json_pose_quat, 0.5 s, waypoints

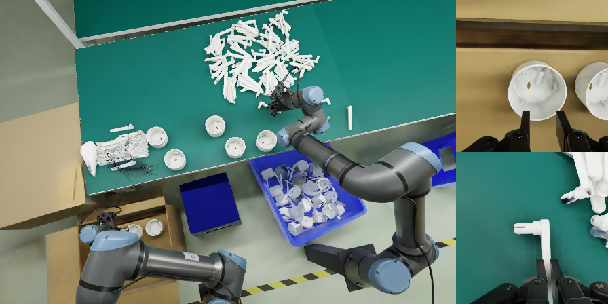R 796 -107 30, 34 36 -87, 73 -68 0, 7. L 370 757 -216, 0 -8 -100, 5 -100 8, 25. Camera 287 215 1231, 26 -6 -96, -21 -98 0
{"right": {"position": [0.796, -0.107, 0.030], "rotation": [0.101, -0.886, -0.387, -0.237], "gripper": 0.007}, "left": {"position": [0.370, 0.757, -0.216], "rotation": [0.038, 0.999, 0.026, -0.002], "gripper": 0.025}}

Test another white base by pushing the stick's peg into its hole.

{"right": {"gripper": 0.000}, "left": {"position": [0.408, 0.660, -0.042], "rotation": [0.035, 0.997, 0.067, 0.001]}}
